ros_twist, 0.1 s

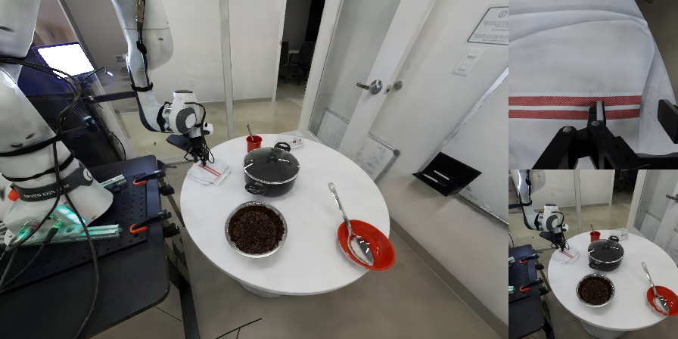R 375 226 28, 0 0 -100, -48 88 0, 50. Camera 298 -501 568, 36 67 -64, 89 -45 3

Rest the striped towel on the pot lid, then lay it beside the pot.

twist: {linear: {x: -0.006, y: 0.000, z: -0.012}, angular: {x: 0.00, y: 0.01, z: 0.03}}
gripper: {position: 0.011}
